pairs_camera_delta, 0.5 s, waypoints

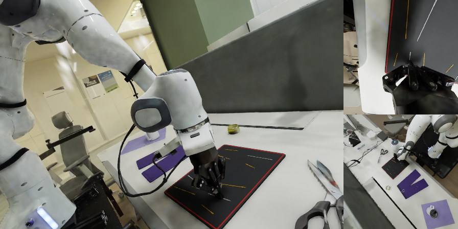R 126 214 477, 37 91 20, 68 -41 61, 0. Camera 353, -37 -91 -20

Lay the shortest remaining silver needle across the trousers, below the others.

position x=-8 y=-20 z=+3 rotation rx=+0.1 ry=-0.4 rz=+0.3 grip=-1
